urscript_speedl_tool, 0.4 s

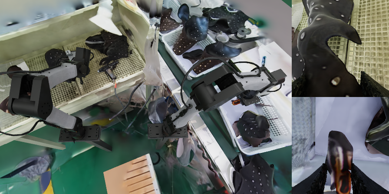R 487 715 317, 24 97 10, 28 3 -96, 35. L -415 718 499, -64 63 44, 75 39 54, 66. Camera 880, 0 91 42, 100 0 0

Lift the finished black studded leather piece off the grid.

speedl(in_tool([0.017, -0.054, 0.130, 0.02, -0.17, 0.08]), a=5) # right
rq_move(255) # right
speedl(in_tool([0.003, -0.001, -0.001, 0.00, 0.01, -0.01]), a=5) # left
rq_move(184) # left
